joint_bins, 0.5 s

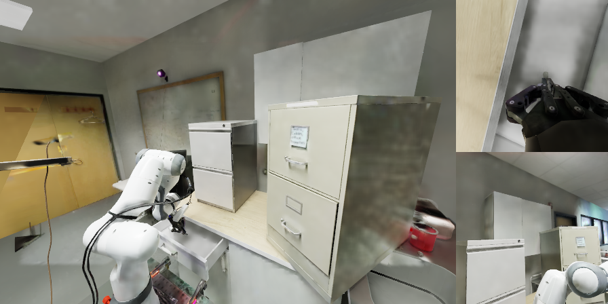R joints 18 43 19 -119 -69 142 -6, 455 280 -68, 25 -30 -92, -96 -21 -19, 10. Camera -176 -552 734, 81 54 -23, 54 -84 -5

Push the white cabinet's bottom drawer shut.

130 140 125 136 121 131 133 1
